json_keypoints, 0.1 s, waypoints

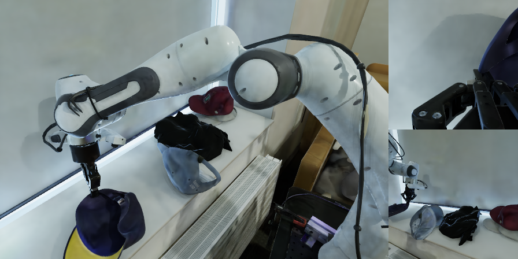R 702 178 105, -17 21 -96, -88 40 24, 8. Camera 202 462 661, 40 -73 -55, -88 -48 0
{"arm": {"points": [723.1, 152.5, 220.9, 714.6, 172.1, 102.0, 690.1, 183.0, 108.8]}}

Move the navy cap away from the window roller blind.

{"arm": {"points": [712.8, 182.3, 235.2, 693.4, 198.9, 117.5, 673.9, 198.2, 122.4]}}
